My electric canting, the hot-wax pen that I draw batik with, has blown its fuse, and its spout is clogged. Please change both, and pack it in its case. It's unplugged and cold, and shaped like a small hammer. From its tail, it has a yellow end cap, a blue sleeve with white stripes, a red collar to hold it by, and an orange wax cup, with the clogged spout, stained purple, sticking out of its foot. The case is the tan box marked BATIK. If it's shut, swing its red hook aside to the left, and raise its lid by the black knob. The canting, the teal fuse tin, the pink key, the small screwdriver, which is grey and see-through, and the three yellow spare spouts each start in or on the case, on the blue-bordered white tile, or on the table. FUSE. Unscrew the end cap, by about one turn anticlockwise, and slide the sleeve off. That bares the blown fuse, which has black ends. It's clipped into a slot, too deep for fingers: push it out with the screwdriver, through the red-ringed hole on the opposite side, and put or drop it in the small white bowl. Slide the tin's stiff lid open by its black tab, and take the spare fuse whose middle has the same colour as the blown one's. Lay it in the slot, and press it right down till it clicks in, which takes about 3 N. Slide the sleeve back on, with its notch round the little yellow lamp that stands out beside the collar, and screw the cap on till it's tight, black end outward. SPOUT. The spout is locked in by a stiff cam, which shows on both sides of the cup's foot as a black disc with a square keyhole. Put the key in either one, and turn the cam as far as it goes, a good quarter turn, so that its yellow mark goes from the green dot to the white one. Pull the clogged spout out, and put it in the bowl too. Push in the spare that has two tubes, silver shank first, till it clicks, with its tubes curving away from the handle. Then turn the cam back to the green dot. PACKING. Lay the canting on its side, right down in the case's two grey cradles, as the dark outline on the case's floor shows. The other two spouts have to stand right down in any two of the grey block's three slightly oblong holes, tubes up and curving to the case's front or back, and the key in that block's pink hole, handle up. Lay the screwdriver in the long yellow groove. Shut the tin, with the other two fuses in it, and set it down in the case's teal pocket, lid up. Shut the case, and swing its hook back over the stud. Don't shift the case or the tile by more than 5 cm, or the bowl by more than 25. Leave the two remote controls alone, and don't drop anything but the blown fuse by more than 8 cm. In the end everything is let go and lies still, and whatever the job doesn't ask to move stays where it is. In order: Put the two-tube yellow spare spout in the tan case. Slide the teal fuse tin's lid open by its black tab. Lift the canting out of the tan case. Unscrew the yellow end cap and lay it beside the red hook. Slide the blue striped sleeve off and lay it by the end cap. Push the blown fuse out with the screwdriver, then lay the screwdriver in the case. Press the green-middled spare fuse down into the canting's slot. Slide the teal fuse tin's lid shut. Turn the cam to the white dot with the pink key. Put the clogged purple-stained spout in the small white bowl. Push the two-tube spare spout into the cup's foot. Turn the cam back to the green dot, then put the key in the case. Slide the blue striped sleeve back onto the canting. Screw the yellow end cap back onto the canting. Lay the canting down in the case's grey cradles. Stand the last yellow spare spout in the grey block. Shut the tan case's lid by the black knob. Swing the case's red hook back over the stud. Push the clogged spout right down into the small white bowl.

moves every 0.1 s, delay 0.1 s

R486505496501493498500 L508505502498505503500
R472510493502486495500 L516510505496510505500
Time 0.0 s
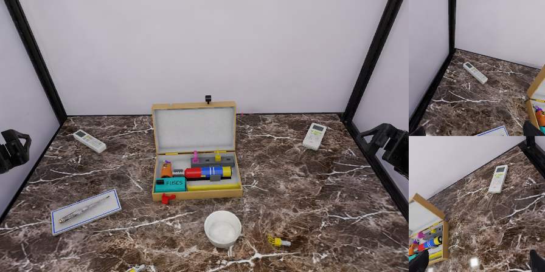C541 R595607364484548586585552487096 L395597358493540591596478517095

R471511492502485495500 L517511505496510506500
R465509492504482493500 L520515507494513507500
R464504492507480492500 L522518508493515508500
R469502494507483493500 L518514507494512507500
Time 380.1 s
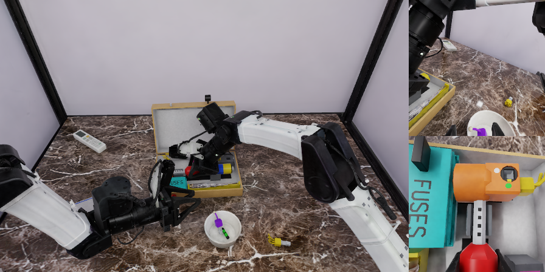C541 R489661394442582506491487599030 L494636353591512540542471414035

R500504500
R500504500
R500504500
R500504500
R500504500
R500503500
R500503500
R500503500
R500503500
R500503500
R500503500
R500503500
R500502500
hold
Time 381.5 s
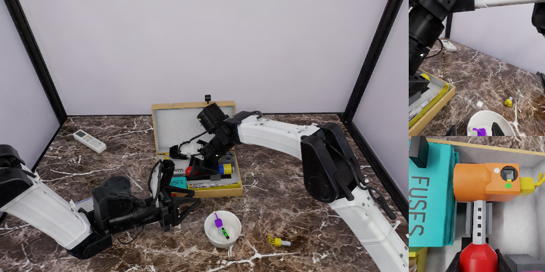C541 R489662394443582505491488599030 L494636353591512540542471414035

hold
hold
R500499500500500501514
R500499500500500501510
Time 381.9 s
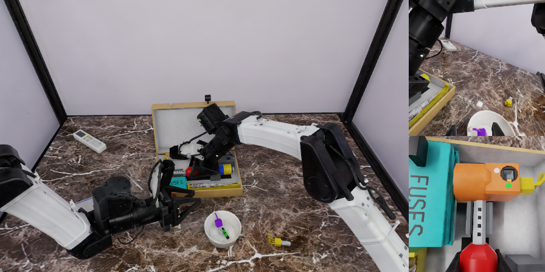C541 R489662394443582505491488599031 L494636353591512540542471414035

R500499500500500501508
hold
R500500498
R501500497
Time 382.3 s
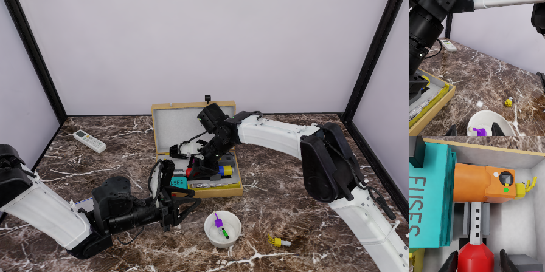C541 R489662395442581506492487599040 L494636353591512540542471414035

R501501497
R504497496
R508492495
R515480495
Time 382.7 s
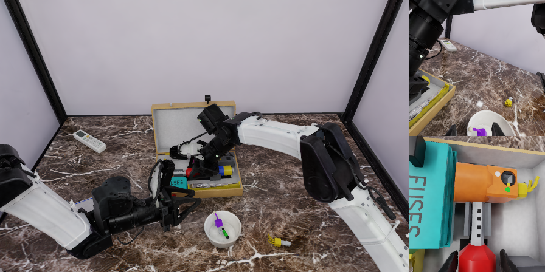C541 R490664394443582504491489599040 L494636353591512540542471414035

R519465497
R529457491501502498500
R535454484500502496500
R539463473498503494500
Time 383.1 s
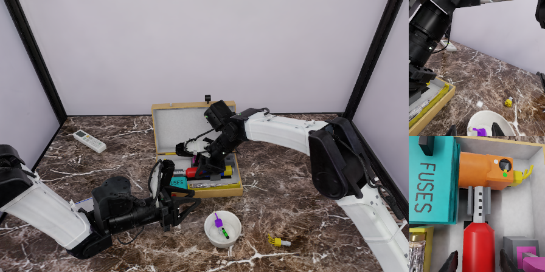C541 R496656393443582505493489599040 L494636353591512540542471414035

R540473468498503492500
R541485466498504490500
R542493467498505489495
R542495469498506489495
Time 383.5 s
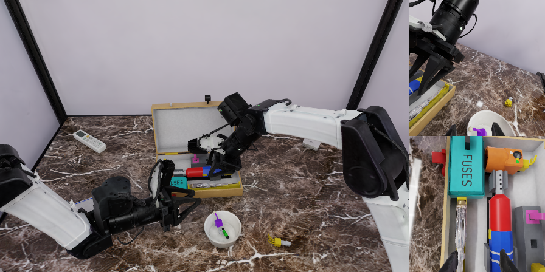C541 R507649383447585504494492599038 L494636353591512540542471414035

R542495469498507489500
R541495469499507489500
R541496468499507489500
R540498466498507489500
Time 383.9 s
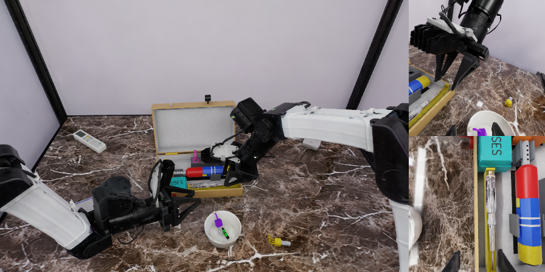C541 R517648373454588504497494600035 L494636353591512540542471414035

R540500466498507489494
R540502465498507489494
R541504464497508488500
R541505464497508488500
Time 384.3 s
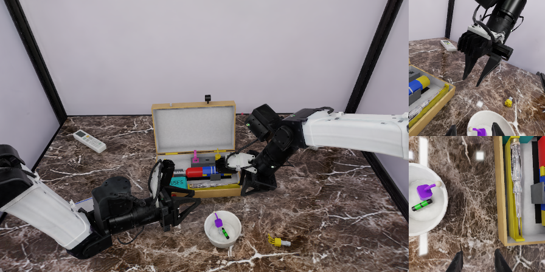C541 R528647363459591505501495600030 L494636353591512540542471414035

R542506464497508488500
R542508463497507488500
R541510462497507488500
R540511463497506488500
